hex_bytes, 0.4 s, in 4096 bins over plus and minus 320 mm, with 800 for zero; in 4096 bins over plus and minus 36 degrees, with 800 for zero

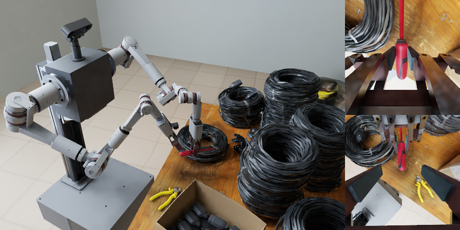R 29 914 1088, 46 88 13, 25 1 -97, 77. L 108 980 1110, -1 100 0, 28 0 -96, 25. Base. Camera 1133, 0 56 83, 100 0 0

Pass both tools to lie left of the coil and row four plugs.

80080080080080080001B9606C88427BC75597FFFF8017FF7F2
